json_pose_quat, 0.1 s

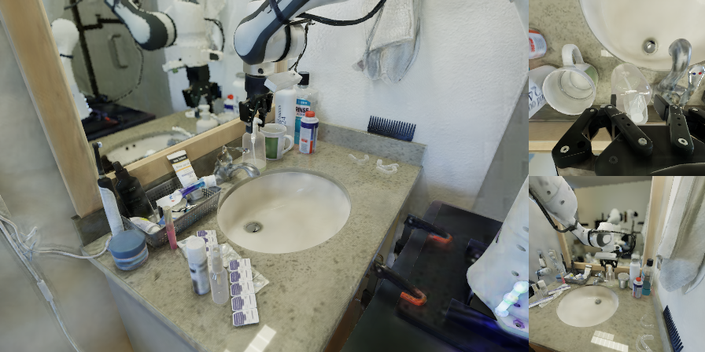R 702 -102 150, 7 1 -100, -8 100 0, 60. Camera 110 572 500, 55 -67 -51, -77 -64 0
{"arm": {"position": [0.702, -0.102, 0.150], "rotation": [0.037, -0.041, 0.998, 0.002], "gripper": 0.060}}

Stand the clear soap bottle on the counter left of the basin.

{"arm": {"position": [0.708, -0.103, 0.142], "rotation": [0.050, -0.042, 0.998, -0.001]}}
